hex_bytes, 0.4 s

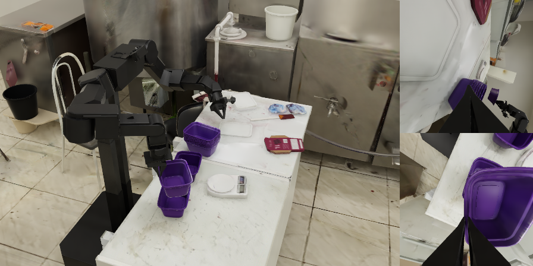R -157 1014 1205, 0 100 0, 97 0 23, 5. L 122 1133 1806, 29 57 -77, 30 -82 -49, 0. Camera 1240, 0 56 83, 100 0 0

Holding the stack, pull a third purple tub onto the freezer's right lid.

60B6D282B80F817925FFF8A07CB7D884A967711FFF
